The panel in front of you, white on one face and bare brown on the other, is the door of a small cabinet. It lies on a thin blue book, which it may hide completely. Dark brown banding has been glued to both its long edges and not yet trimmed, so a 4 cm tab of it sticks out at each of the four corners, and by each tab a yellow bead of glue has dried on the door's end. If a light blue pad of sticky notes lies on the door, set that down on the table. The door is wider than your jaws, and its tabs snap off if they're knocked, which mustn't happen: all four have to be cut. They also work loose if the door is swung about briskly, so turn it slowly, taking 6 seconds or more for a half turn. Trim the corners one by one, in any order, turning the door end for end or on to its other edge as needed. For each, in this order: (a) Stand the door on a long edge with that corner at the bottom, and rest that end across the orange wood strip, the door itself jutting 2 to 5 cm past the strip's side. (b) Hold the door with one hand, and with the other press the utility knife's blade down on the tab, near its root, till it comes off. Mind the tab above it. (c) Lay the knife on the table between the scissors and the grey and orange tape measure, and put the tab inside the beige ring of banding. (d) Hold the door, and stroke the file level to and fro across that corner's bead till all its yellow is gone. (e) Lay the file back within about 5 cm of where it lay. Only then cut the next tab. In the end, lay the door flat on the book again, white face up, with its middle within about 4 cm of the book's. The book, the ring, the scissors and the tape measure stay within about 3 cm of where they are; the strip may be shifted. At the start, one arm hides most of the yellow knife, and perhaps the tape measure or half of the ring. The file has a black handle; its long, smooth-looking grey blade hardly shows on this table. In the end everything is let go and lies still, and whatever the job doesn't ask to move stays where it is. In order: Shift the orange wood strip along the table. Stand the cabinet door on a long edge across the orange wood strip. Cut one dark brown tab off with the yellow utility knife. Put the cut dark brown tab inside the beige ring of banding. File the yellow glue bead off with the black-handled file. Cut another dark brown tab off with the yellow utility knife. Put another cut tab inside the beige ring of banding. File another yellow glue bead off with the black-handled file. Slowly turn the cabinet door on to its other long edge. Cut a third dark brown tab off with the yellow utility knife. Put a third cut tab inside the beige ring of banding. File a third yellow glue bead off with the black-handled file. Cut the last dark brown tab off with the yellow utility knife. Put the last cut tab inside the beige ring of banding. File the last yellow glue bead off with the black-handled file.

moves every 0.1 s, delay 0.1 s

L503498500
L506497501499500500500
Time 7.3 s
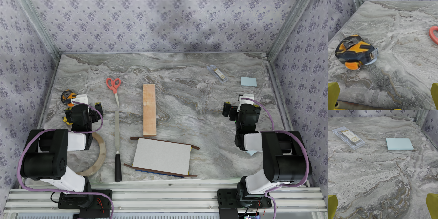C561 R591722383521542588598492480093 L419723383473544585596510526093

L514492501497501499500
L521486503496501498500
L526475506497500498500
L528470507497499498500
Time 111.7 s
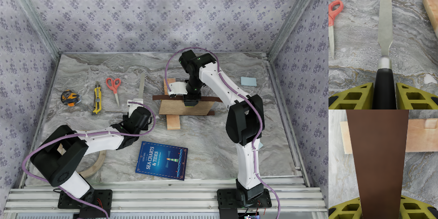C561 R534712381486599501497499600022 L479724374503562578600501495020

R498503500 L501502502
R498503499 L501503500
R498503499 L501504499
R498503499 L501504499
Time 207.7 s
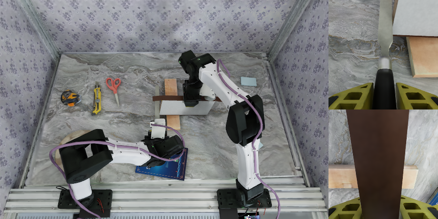C561 R531711382489599501505501400022 L500728354498557582600502501020

R497509503 L490518493494507500490
R497509503 L490519506495506502490
R497509504 L495518519495505504490
R497509503 L499517525496504504490
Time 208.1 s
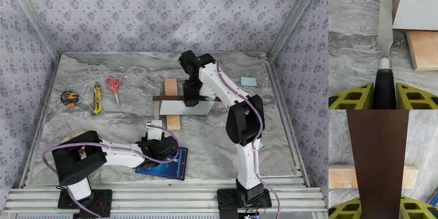C561 R531712382489599501505501400022 L498729355504560580600497496020

R497509503 L508515519496504505490
R497509504 L517513513497503505490
R497509504 L520511501497503505490
R497509503 L522512492497504505490
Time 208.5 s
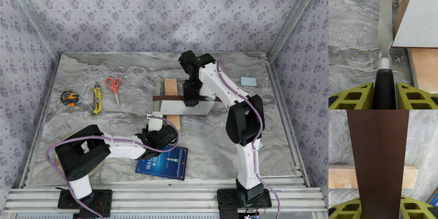C561 R531711382489599501504501400022 L499729362503560580600498498020

R497509503 L520514483496505503490
R497509503 L519515476496506501490
R497509503 L519514471496506500490
R497509503 L518515467496506500490
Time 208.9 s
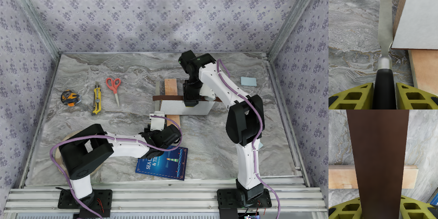C561 R531711382489599501504501400022 L500728362499559581600502500020

R497509504 L518515465496507500490
R497509504 L517515464495507500490
R497509504 L514516464495508499490
R496509504 L511515464494508499490
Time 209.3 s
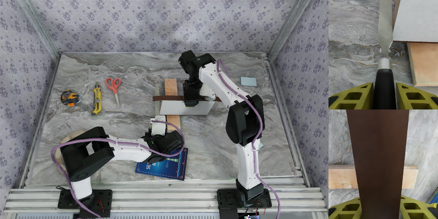C561 R531711382489599501505501400022 L501728358497558582600503502020

R496509504 L502515467494508499490
R496509504 L494512472494508499490
R496509504 L490512483494508500490
R496509504 L488513495495506501490
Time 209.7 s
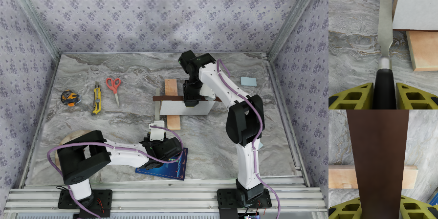C561 R531711382489599501505501400022 L500729352501559581600501499020

R496509504 L491513512496505502490
R496509504 L495514524496504503490
R496509504 L502512525497504503490
R496509504 L509511520498503505490
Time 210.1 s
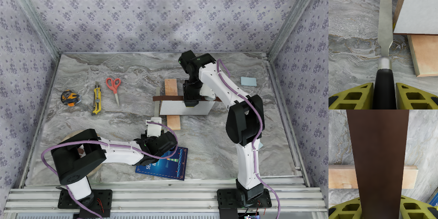C561 R531711382489599501505501400022 L498729357505561579600497496020

R496509504 L519511509498503505490
R496509504 L521511500498503505490
R496509504 L519510490497503504490
R496509504 L520510483497504502490
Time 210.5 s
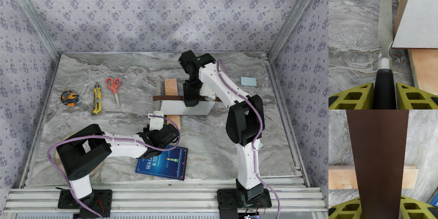C561 R531711382490599500503501400022 L500728362501561579600501498020

R496509504 L519511476498505501490
R496509504 L519512471498505500490
R496509504 L518513469497506500490
R496509504 L517513467496506499490
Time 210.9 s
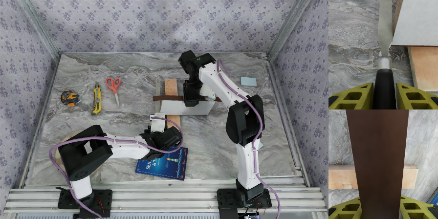C561 R531711382490599500504501400022 L500728359498559581600503500020

R496509504 L515514466496506499490
R496509504 L514514464495507499490
R496509504 L505514467495508500490
R496509504 L496514469495508500490
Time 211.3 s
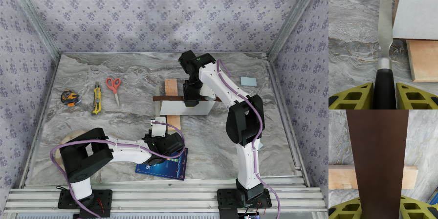C561 R531711381490599500505501400022 L501728355498558581600503501020

R496509504 L485513474494508500490
R496509504 L476512481495506500490
R496508504 L465508493496504501490
R496507503 L457506502498503503490
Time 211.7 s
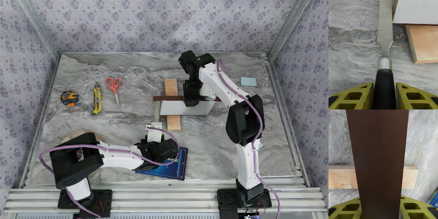C561 R531711381490599500505501400022 L497729349505561579600498495020

R496507503 L461505506499501504490
R496507503 L468504510499501505490
R497506502 L477504511499503505490
R497506502 L478504511498502505490
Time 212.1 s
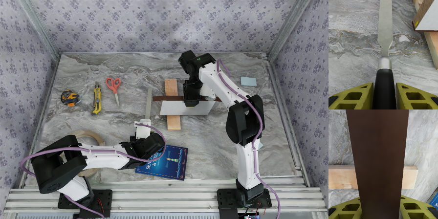C561 R531711381490599500505501400022 L488727353506561579600497495020

R497506502 L479505508498502505490
R497506502 L483506505498503505490
R497506502 L486509501498503505490
R497505501 L488510500498502505490
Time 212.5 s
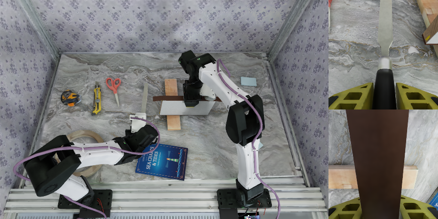C561 R531711381490599500505501400022 L483724359506561579600498495020

R497505501 L490510499498502504490
R497505501 L489509501498501504490
R498504501 L489508502498501503490
R498504500 L489507502498501503490
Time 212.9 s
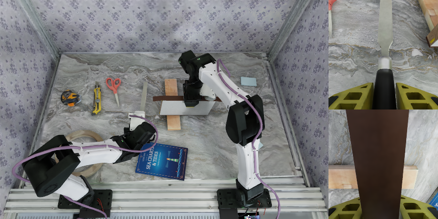C561 R531711381490599500505501400022 L482724360506561579600499494020

R498504500 L491506500498501503490
R498504500 L493507498498501502490
R498504500 L495508497
R498504500 L495508496
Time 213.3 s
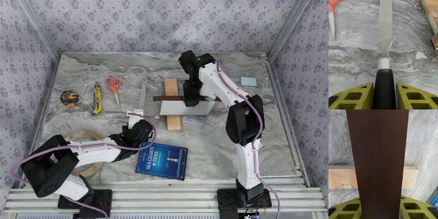C561 R531711381490599500505501400022 L480724362506562578600499493020

R498504500 L495508496
R498504500 L495508496
R498504500 L495507496
R498504500 L496507497
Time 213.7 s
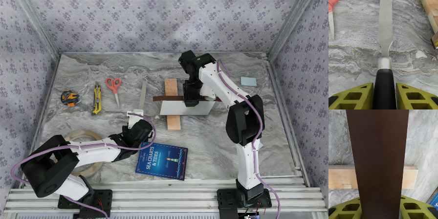C561 R531711381490599500505501400022 L480725361506562578600500493020

R498504500 L497504498
R498504500 L498503499
R498504500 L499502499
R498504500
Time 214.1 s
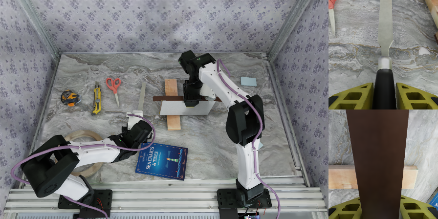C561 R531711381490599500505501400022 L479726361505563578600501493020

R498504500
R498504500
R497505501 L506503500
R497506502 L511505499
R497507502 L524509499500499501490
R496507503 L536512499
R496508503 L544510500502497499490
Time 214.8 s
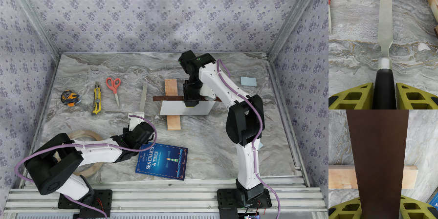C561 R531711381490599500505501400022 L482729360505564576600502491020

R496509504 L543507501503495498490
R496509504 L533504502503493499490
R496509504 L525503503503493500490
R496509504 L519502502502493502490
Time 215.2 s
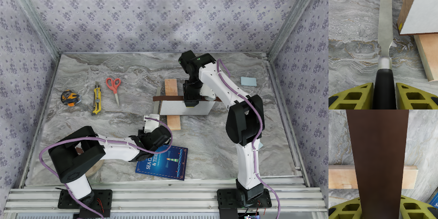C561 R531711381490599500505501400022 L497731359508564577599500490020

R496509504 L518503501501494503490
R496509504 L522504498501497502490
R495509504 L526504494
R495509504 L524505487
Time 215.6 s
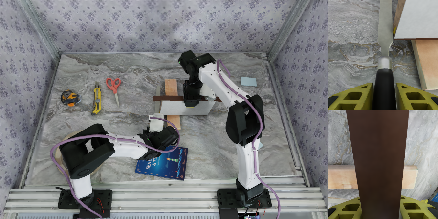C561 R531711381490599500504501400022 L499732361501562578600503497020

R496509504 L523505482
R496509504 L523505477498503498490
R496509504 L522506474498504498490
R495509504 L522506471497505498490
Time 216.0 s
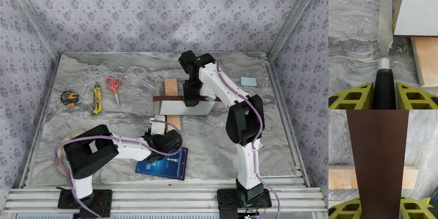C561 R531711381490599500505501400022 L500733358497560580600504501020

R495509504 L522506470497505498490
R495509504 L520506469497506498490
R496509504 L518505469497506498490
R495509504 L510503473496507498490
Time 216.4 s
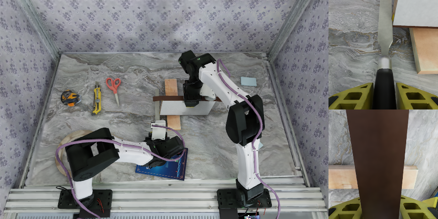C561 R531711381490599500505501400022 L500733353496559580600504502020

R495509504 L502500476496507498490
R495509504 L498497486496507498490
R495509504 L495493498497505498490
R495509504 L497492517499503499490
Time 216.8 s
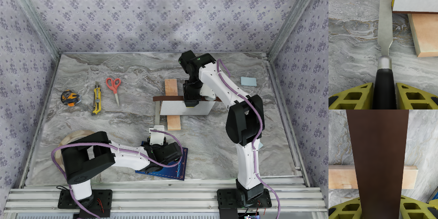C561 R531711381490599500505501400022 L499734349501562578600502497020

R495509504 L499491530
R495509504 L505493533
R495509504 L514494528
R495509504 L525498516501503501490
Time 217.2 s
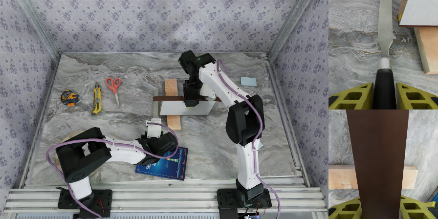C561 R531711381490599500505501400022 L498732356502563578600500497020

R495509504 L527505506500502502490
R495509504 L524507496
R495509504 L522505488500503500490
R495509504 L521504481499504499490
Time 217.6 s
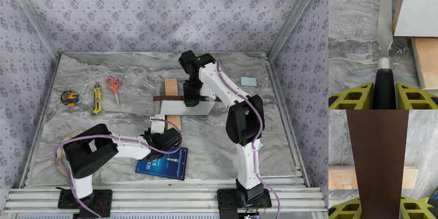C561 R532711381490599500504501400022 L500733360498562579600503500020

R495509504 L521505476499504499490
R495509504 L521505473498505498490
R495509504 L521506471498505498490
R495509504 L520506470497506498490
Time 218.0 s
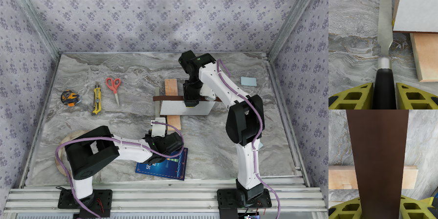C561 R532711381490600500504501400022 L500733357497560580600504501020

R495509504 L518506468497506498490
R495509504 L510504471497507498490
R495509504 L501502474496507498490
R495509504 L490498479496506498490
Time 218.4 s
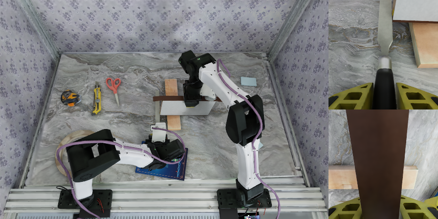C561 R532711381490600500504501400022 L500734351497560580600504500020

R495509504 L481492487497504498490
R495508504 L468488500
R496507503 L463489507
R496507503 L468491510
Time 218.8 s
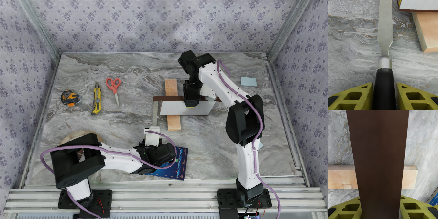C561 R532711381490600500504501400022 L494732348503563578600500496020

R496507503 L476491513
R496506503 L484492514500503502490
R496506502 L485492515500503502490
R496506502 L487493513500503502490
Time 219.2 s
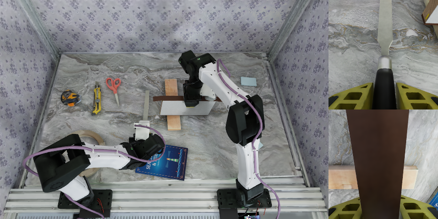C561 R532711381490600500504501400022 L484729353502563578600500497020

R496506502 L491493510500503502490
R496506502 L495495506
R496505502 L497496505
R497505502 L497497505
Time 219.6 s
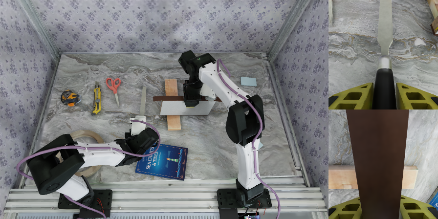C561 R532711381490600500504501400022 L482728356503563578600501496020

R497505501 L496496506
R497505501 L495495507
R497504501 L496494507
R497504501 L498494505
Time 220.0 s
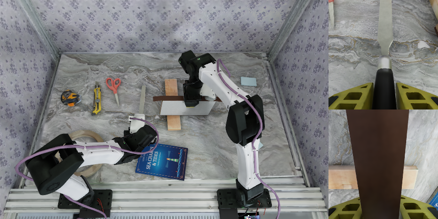C561 R532711381490600500504501400022 L481728358502563577600502496020

R497504501 L500495503
R497504501 L501496501
R497504501 L501496501
R497504501 L501496501
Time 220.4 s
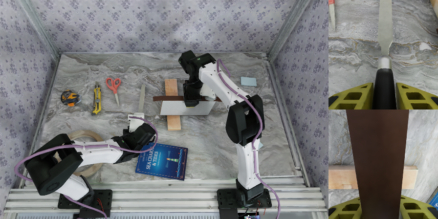C561 R532711381490600500504501400022 L480727359503563577600502495020

R497504501 L501496501
R497504501 L501496501
R497504501 L500498501
R497504501
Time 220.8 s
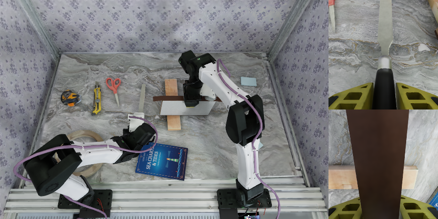C561 R532711381490600500504501400022 L480727359503563578600502495020

R497504501
R497504501
R497504501
R497504501
R497504501
R497505501 L506501501
R496506502 L512503501
R496507503 L525508503500501500490
R495507503 L537513505500502500490
R495508504 L543517504
R495509505 L543516503501501499490
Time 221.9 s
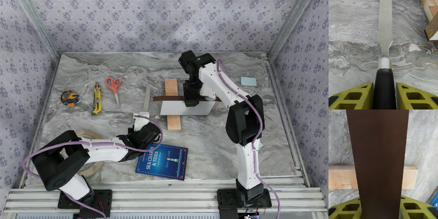C561 R532711381490600500504501400022 L489730360505564576599503490020

R495509505 L535510502502499498490
R495509504 L528507501503497499490
R495509504 L520506496503496499490
R495509504 L515507492503496500490
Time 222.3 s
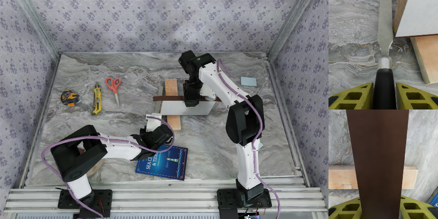C561 R532711381490600500504501400022 L498732360507564577599501490020

R495509504 L516507484
R495509504 L517508479
R495509504 L519509475
R495509504 L520510473
